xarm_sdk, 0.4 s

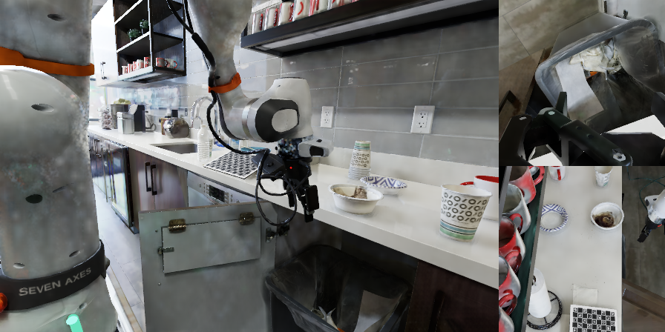R 508 -53 8, 19 -3 -98, 42 91 6, 88. Camera -3 -422 269, 64 73 -21, 76 -65 3
arm.set_servo_cartesian([508.3, -53.2, 7.9, 176.7, 10.8, 154.7])
arm.set_gripper_position(847)

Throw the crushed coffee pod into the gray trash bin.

arm.set_servo_cartesian([501.8, -48.3, 10.6, 176.0, 10.6, 155.1])
arm.set_gripper_position(850)
